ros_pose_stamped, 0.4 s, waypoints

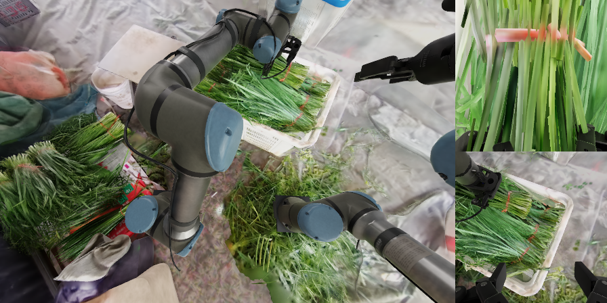R 378 -357 630, 50 2 -86, 0 -100 -2, 87. L 679 -167 358, 16 -7 -98, -91 38 -18, 67. Camera 77 2 942, 28 3 -96, 4 -100 -2
right_pose: {position: {x: 0.3784, y: -0.3568, z: 0.6298}, orientation: {x: -0.965, y: 0.005, z: -0.260, w: 0.010}}
right_gripper: {position: 0.0870}
left_pose: {position: {x: 0.6795, y: -0.1666, z: 0.3580}, orientation: {x: -0.550, y: 0.830, z: -0.075, w: 0.049}}
left_gripper: {position: 0.0668}

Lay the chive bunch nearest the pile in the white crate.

left_pose: {position: {x: 0.6797, y: -0.1667, z: 0.3555}, orientation: {x: -0.550, y: 0.831, z: -0.074, w: 0.049}}
left_gripper: {position: 0.0275}
